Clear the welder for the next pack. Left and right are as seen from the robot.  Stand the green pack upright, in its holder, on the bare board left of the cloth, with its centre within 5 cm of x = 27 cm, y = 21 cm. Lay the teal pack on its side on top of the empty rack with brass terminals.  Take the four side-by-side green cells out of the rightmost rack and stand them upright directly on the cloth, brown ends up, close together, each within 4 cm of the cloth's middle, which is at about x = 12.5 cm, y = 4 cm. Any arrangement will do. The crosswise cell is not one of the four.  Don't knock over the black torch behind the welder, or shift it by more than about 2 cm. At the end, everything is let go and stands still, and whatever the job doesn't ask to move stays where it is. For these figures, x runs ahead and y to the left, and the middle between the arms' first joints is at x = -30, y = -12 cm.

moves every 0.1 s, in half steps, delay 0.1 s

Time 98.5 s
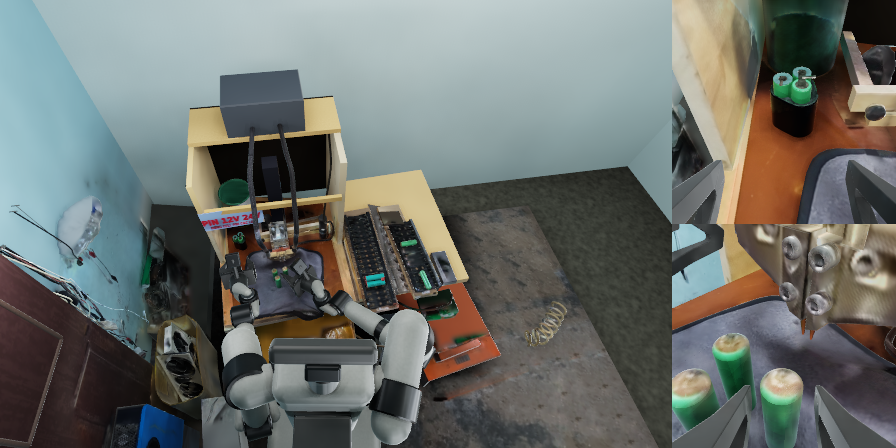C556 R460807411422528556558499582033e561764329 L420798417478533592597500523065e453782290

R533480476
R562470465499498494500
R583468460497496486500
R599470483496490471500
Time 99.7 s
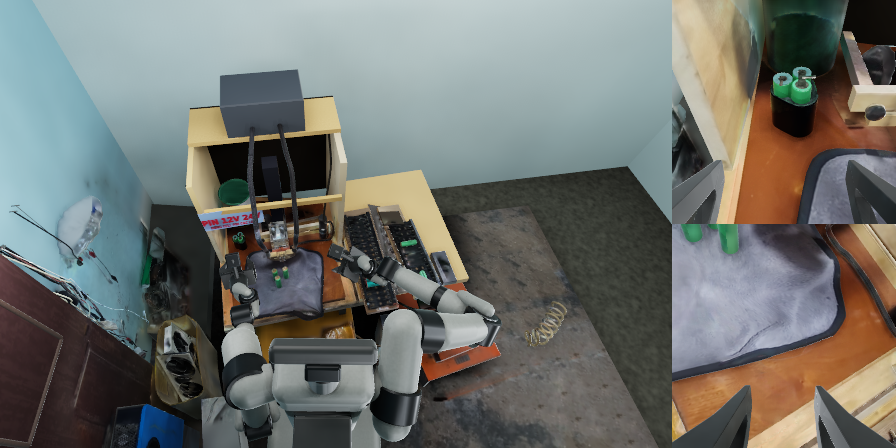C556 R510793411445579527523483596032e589723335 L420798417478533592597500523065e453782290

R601492537495484458495
R600494542495482458500
R599496543493482457500
R593496551494482459500
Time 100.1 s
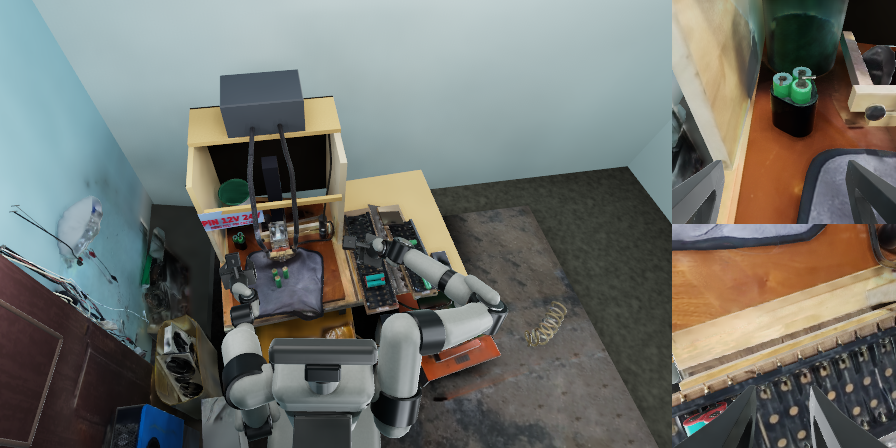C556 R530793418466592518508483598028e588714339 L420798417478533592597500523065e453782290

R584496555493480461500
R584504557494478459500
R583508559494478459500
R583508559493478461500
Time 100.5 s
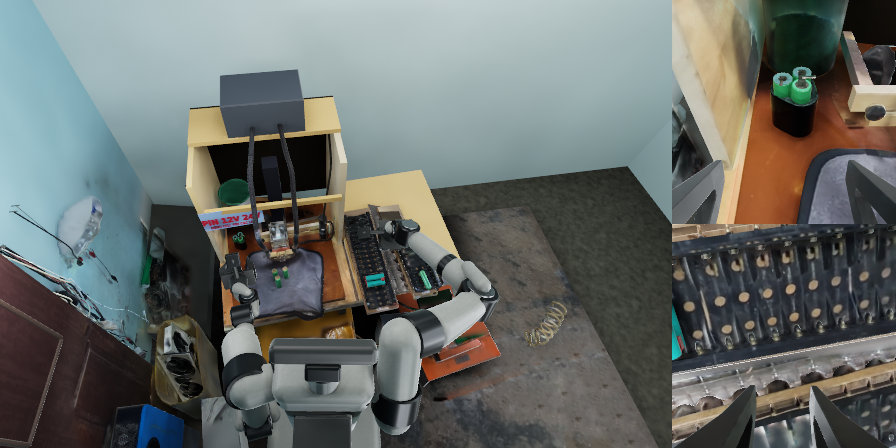C556 R552794431497600509488490599028e580711347 L420798417478533592597500523065e453782290

R584508562493480461500
R573518560495482465500
R560528553496484471500
R528542526496490485500
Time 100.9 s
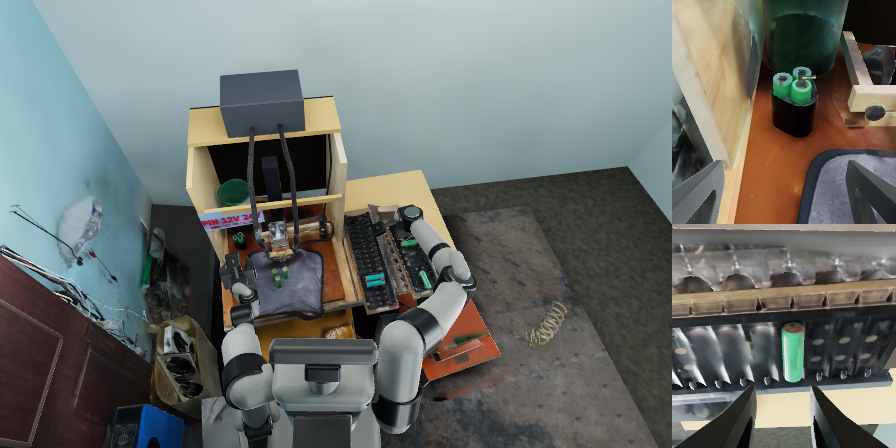C556 R568796442519598507476498597028e572713353 L420798417478533592597500523065e453782290

R503548509
R494544498
R498530499
R501512503
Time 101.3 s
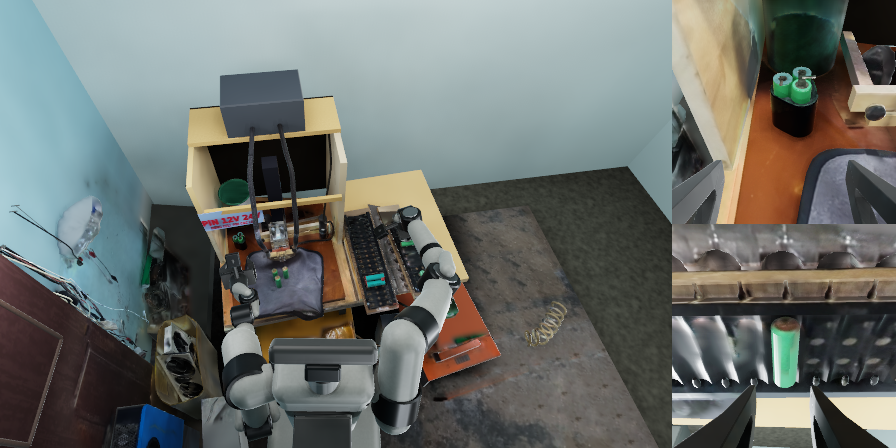C556 R569804443521598505476500597028e566717357 L420798417478533592597500523065e453782290

R498504503
R496502502
hold
hold
